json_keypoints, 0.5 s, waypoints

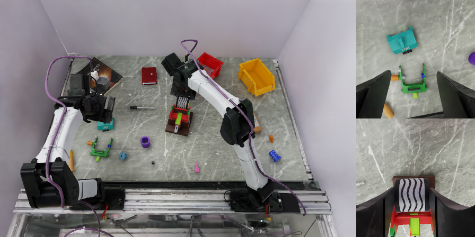R 427 -26 118, 50 -14 -86, -25 -97 1, 53. L 295 303 150, 55 -13 -83, -24 -97 0, 72. Camera -200 28 953, 52 -3 -85, 0 -100 3
{"right": {"points": [366.8, -9.9, 221.1, 435.8, 9.1, 118.1, 417.6, -61.4, 118.6]}, "left": {"points": [229.6, 319.0, 249.6, 284.2, 258.4, 150.3, 306.4, 347.6, 150.6]}}

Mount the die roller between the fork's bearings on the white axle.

{"right": {"points": [367.0, -9.7, 217.6, 431.3, -10.9, 115.0, 423.2, -41.7, 115.2]}, "left": {"points": [229.5, 318.9, 249.3, 284.1, 258.0, 150.1, 306.4, 347.9, 150.3]}}
